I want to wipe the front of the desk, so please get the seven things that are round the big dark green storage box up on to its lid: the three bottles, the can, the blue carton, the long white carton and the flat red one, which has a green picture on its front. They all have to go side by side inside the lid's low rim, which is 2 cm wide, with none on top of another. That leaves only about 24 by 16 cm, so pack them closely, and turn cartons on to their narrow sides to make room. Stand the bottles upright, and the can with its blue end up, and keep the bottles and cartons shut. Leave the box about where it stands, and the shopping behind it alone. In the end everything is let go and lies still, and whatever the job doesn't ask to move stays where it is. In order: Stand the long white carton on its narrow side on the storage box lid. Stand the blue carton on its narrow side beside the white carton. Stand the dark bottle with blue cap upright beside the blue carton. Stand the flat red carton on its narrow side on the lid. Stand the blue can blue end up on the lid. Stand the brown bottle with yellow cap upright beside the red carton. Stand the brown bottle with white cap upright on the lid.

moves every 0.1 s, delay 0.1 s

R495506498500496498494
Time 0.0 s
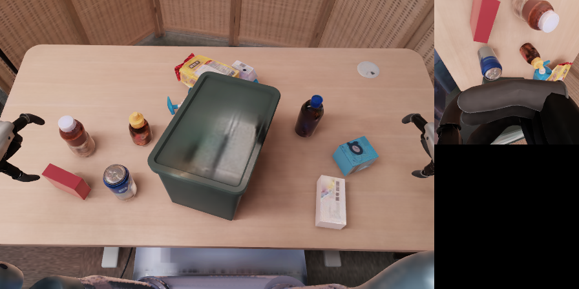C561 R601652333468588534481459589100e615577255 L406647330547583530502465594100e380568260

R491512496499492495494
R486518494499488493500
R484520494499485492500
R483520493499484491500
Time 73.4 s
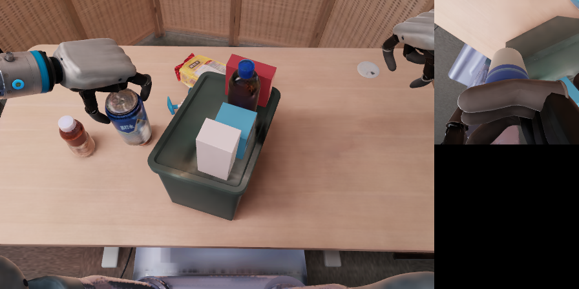C561 R582611348492598480453514587039e583524257 L459615334517597482580497561064e406527267

L529499495499506501490
L526505496499505501490
L523506496499504500490
L519504497
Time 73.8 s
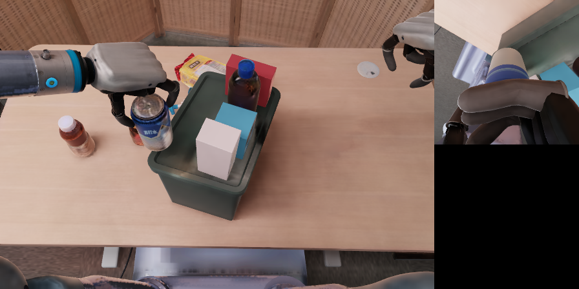C561 R582611348492598480453514587039e583524257 L470616331514597480584500554064e407528270

L516503498499502499490
L514502498
L508500499
L507500499
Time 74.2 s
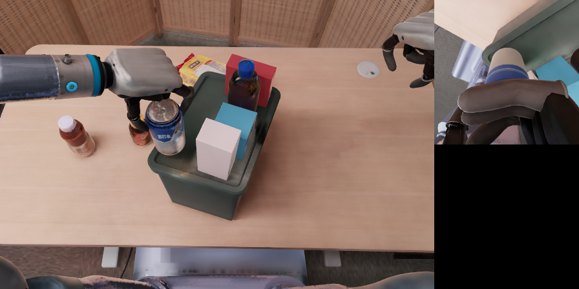C561 R582611348492598480453514587039e583524257 L475618330514597478585500553064e407529273

L507501500500501500490
L508501499
L508500499
L508500499
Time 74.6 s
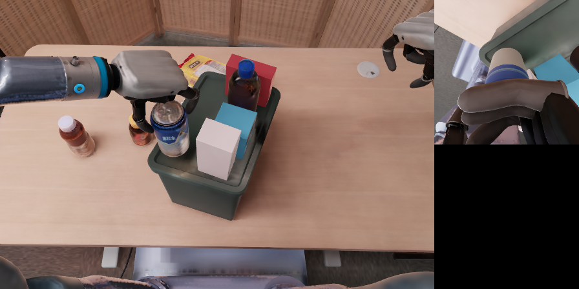C561 R582611348492598480453514587039e583524257 L477619330513597478585500552064e407529275

L507500500
L505499500
L504498500
L503498500
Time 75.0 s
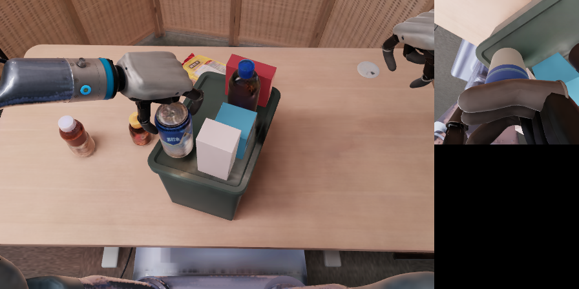C561 R582611348492598480453514587039e583524257 L479619330513597478585500552064e407530276

L502498500
L502498500
L502498500
L501498500
hold
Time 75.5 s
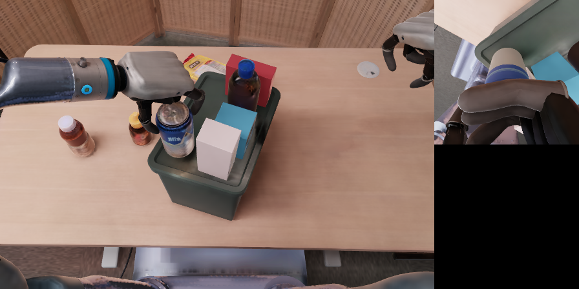C561 R582611348492598480453514587039e583524257 L479619330513597478585500552064e407530276

hold
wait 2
L501502500
L502505499
L503507497
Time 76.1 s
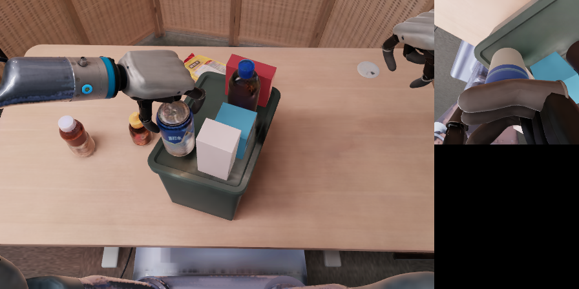C561 R582611348492598480453514587039e583524257 L480619330513597479586500551064e407530276

L502507497
L502506498499500499490
L501507499
L501507499
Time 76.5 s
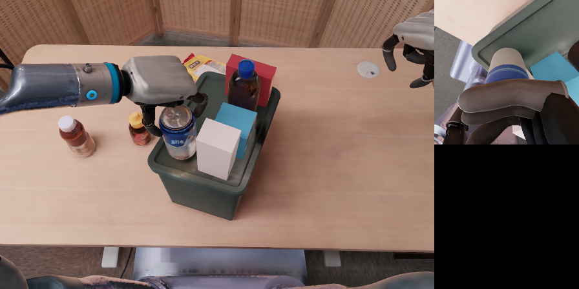C561 R582611348492598480453514587039e583524257 L481621330513597479586499551064e406532278

L501506499
L501505499
L500505499
L500506498
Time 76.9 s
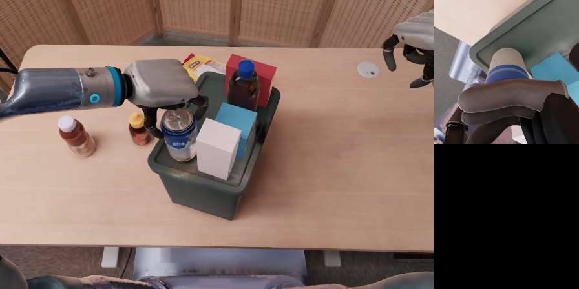C561 R582611348492598480453514587039e583524257 L481623330514597479586499551064e405533279

L500506498
L501504498
L500502499
hold
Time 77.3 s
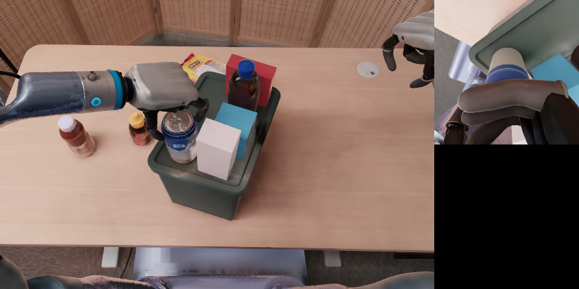C561 R582611348492598480453514587039e583524257 L481624330514597478586499551064e405534280

hold
L500501499499500500520
L500501499499500500520
L500501500500500500515
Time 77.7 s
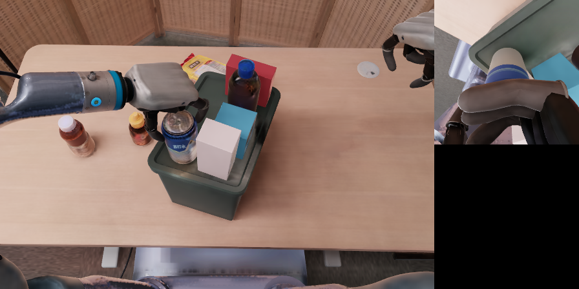C561 R582611348492598480453514587039e583524257 L481624329514596478586499552067e405534280

L499502500500500500505
hold
hold
hold
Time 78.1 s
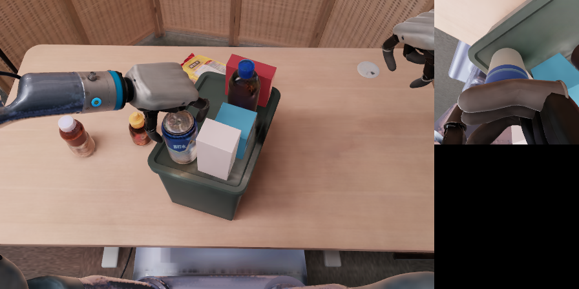C561 R582611348492598480453514587039e583524257 L481625329514596478586499551071e405534280

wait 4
L500491500
L500482500
L500474502502501501494
L500472502502501501494
L499482503503501501500
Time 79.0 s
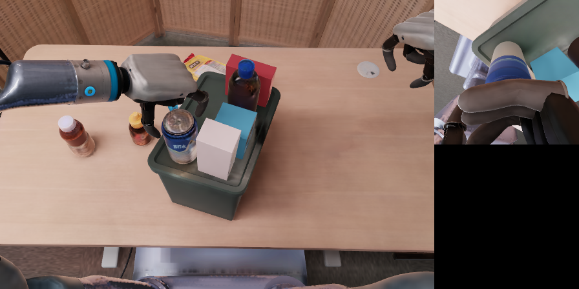C561 R582611348492598480453514587039e583524257 L481618329515596476585500552071e407530276

L499493503
L498498501500499500500
L498497502500499499500
L487497512501496496500
